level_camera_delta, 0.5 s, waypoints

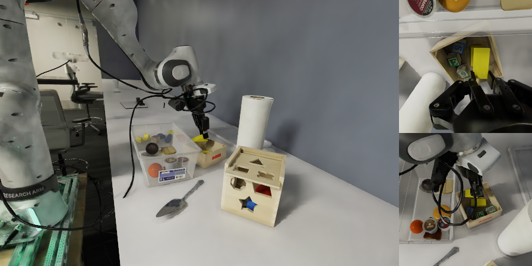R 33 275 768, 28 96 5, -35 6 94, 29. Camera 374, 2 33 94, 100 -5 0

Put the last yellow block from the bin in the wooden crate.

R518537503500502497472
